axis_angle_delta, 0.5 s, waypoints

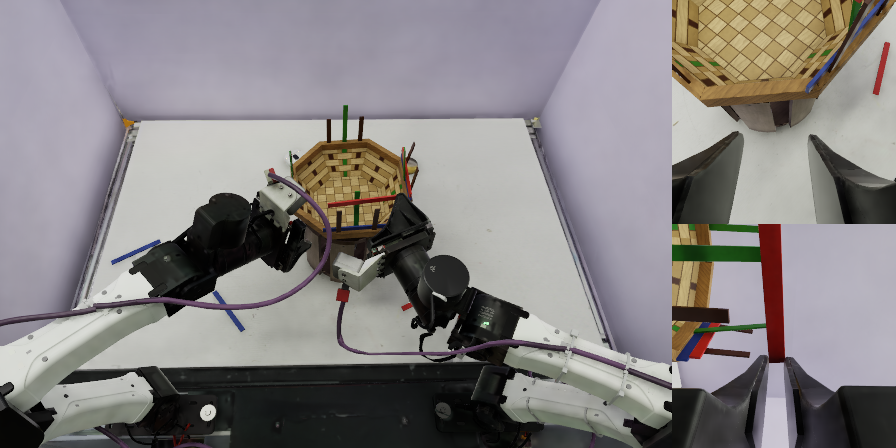R 253 -118 338, 91 41 -1, -1 3 100, 10. L 251 46 253, 63 -66 -41, -72 -69 0, 44. Camera -169 -10 927, 55 -1 -84, -1 -100 1

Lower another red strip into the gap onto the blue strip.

right position: 0.6 0.3 -3.4; rotation: 0.95 -0.11 -0.28 3.1; gripper: 0.0
left position: 0.0 0.0 0.0; gripper: 4.4
